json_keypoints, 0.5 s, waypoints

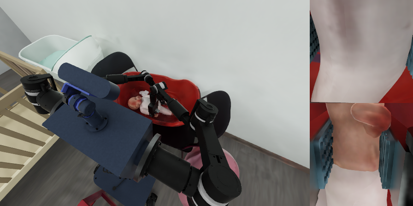R 381 5 47, -1 -2 -100, -100 4 1, 23. L 565 -24 48, 23 -35 -91, 91 40 7, 50. Camera -56 -238 1024, 48 26 -84, 47 -88 0
{"right": {"points": [383.0, 7.7, 167.1, 402.9, 3.9, 46.8, 359.7, 5.7, 47.4]}, "left": {"points": [537.0, 18.7, 156.7, 596.4, -9.5, 50.4, 532.8, -37.7, 45.2]}}

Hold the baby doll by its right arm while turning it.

{"right": {"points": [382.8, 8.2, 166.9, 416.1, 3.2, 46.5, 345.9, 7.7, 47.4]}, "left": {"points": [536.5, 18.7, 155.3, 607.8, -3.6, 49.5, 519.6, -43.9, 43.2]}}
